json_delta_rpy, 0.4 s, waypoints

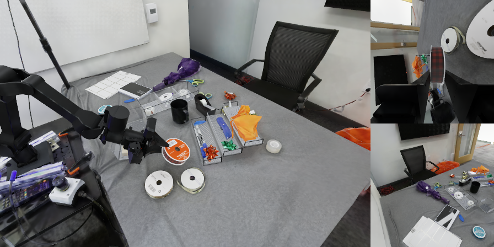R 437 -334 122, 74 -50 -45, -36 26 -89, 21. Camera 271 -740 606, 40 63 -66, 82 -58 -5

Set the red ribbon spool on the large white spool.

{"arm": {"position": {"x": -86.8, "y": -23.2, "z": -32.2}, "rotation": {"roll": -0.8, "pitch": -0.9, "yaw": -11.2}, "grip": 0.12}}
